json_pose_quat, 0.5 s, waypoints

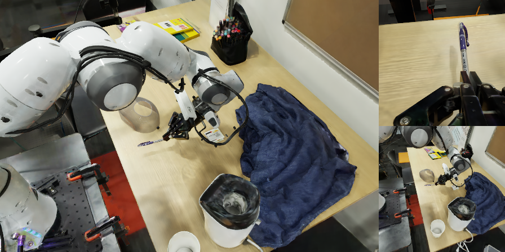R 481 116 63, -76 13 -64, 17 99 0, 8. Camera 261 -475 904, 30 55 -78, 88 -47 0
{"arm": {"position": [0.481, 0.116, 0.063], "rotation": [0.424, -0.078, -0.902, -0.037], "gripper": 0.008}}

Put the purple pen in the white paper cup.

{"arm": {"position": [0.426, -0.028, 0.164], "rotation": [0.208, 0.099, -0.969, -0.092], "gripper": 0.000}}
